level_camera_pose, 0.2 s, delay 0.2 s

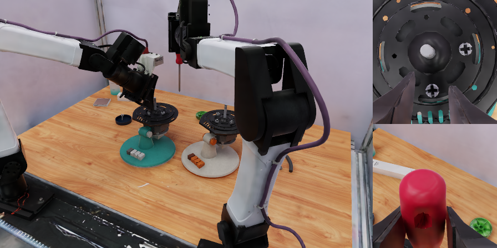R -17 217 816, -18 2 98, 98 1 18, 28. L -116 414 795, 49 66 57, 76 0 -65, 26. Camera 585, 0 52 85, 100 -1 0
R496554454482502598598501518028 L471604449549566557576500435026

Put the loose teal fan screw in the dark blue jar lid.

R496554454482502598598501518000 L471608449549567556575500434027
